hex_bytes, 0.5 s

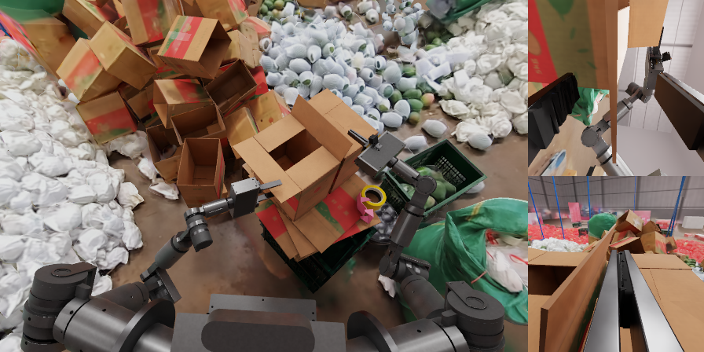R 321 897 682, -68 4 73, 73 0 68, 0. L 48 973 499, 90 16 40, 13 -99 10, 60. Camera 2031, 1 87 49, 100 -1 0

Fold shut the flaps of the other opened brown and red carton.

6E97CE873800800800FFF7FC867804800800800608
